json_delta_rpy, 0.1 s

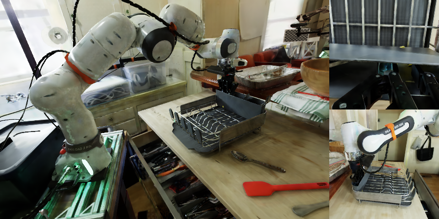R 699 299 130, -3 -1 -100, -33 95 0, 24. Camera 293 -541 503, 4 90 -43, 99 -10 -12

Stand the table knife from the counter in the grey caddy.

{"arm": {"position": {"x": -3.6, "y": -7.1, "z": 13.8}}}
